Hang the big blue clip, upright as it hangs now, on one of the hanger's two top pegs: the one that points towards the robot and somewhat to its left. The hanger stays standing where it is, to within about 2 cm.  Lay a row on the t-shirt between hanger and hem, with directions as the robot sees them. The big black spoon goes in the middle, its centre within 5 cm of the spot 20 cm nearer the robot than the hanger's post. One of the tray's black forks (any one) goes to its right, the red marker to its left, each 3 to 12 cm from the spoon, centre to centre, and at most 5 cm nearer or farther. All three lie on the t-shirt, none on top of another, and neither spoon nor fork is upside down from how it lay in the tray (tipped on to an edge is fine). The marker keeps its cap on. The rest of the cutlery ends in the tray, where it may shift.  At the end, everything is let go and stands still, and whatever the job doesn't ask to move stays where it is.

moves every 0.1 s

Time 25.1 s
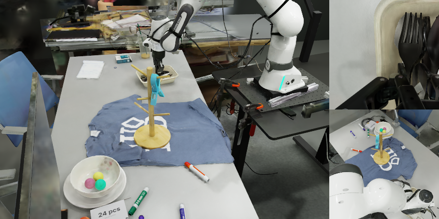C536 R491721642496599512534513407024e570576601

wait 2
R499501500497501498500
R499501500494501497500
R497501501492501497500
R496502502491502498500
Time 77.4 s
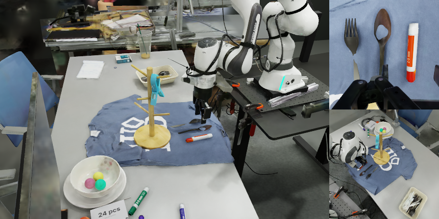C536 R540700509499600500530500405067e601548553

R510466521500499498526
R508480513499499499517
R506490506499499499508
R505497503
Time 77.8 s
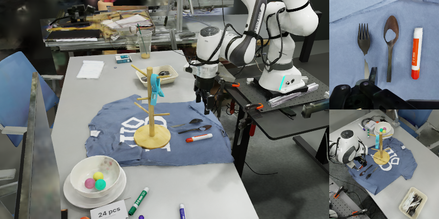C536 R542693513499600500531501405089e607544559

R503500501
hold
hold
hold
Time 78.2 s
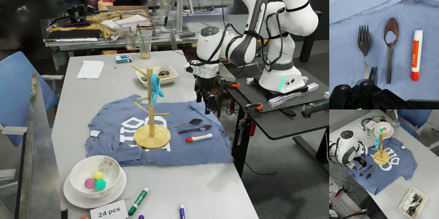C536 R543694514499600500531500405089e607543559

hold
hold
hold
hold
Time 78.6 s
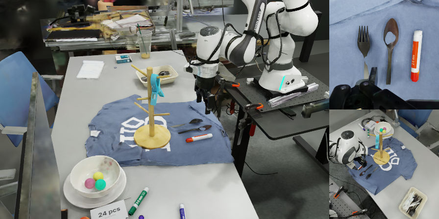C536 R543694514500600500531500405089e607543559

hold
hold
hold
hold
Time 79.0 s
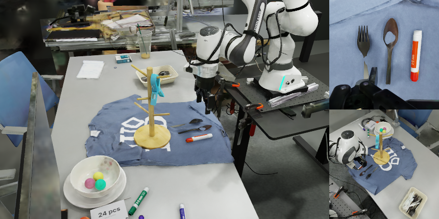C536 R543693514500600500531500405089e607543559

hold
hold
hold
hold
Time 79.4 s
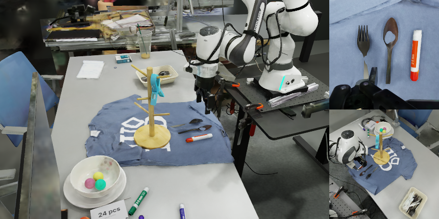C536 R543693513500600500531500405089e607543559

hold
hold
hold
hold
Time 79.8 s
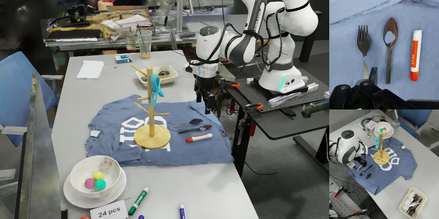C536 R543693513500600500531500405089e607543559

done
